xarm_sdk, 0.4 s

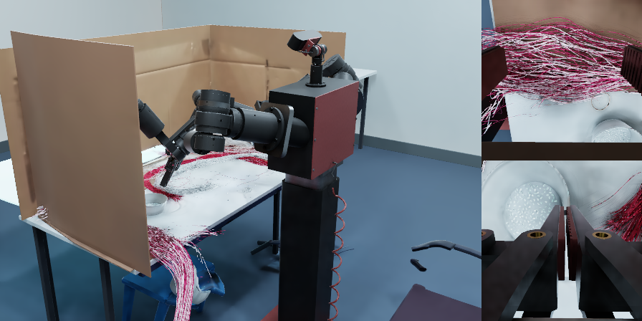R 497 164 96, 31 36 -88, 37 -90 -23, 2. L 372 477 193, -1 3 -100, 100 2 -1, 86. Camera -817 1438 848, 56 -76 -34, -81 -59 0
right.set_servo_cartesian([497.4, 164.5, 95.9, -165.3, -24.4, 16.5])
right.set_gripper_position(20)
left.set_servo_cartesian([371.8, 476.7, 192.7, -179.5, -1.6, 91.2])
left.set_gripper_position(850)

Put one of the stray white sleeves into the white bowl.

right.set_servo_cartesian([493.7, 223.5, 52.8, -166.0, -27.6, 25.1])
right.set_gripper_position(3)
left.set_servo_cartesian([371.8, 476.9, 192.7, -179.5, -1.6, 91.2])
